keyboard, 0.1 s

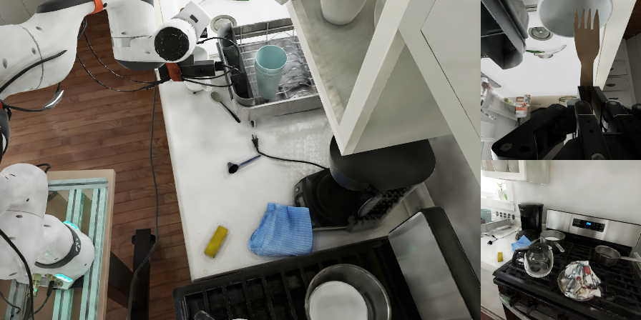R -158 891 855, -5 67 74, -100 1 -7, 12. Camera 1136, 0 89 45, 100 0 0

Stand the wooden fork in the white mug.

> d1 f7 w4 x12
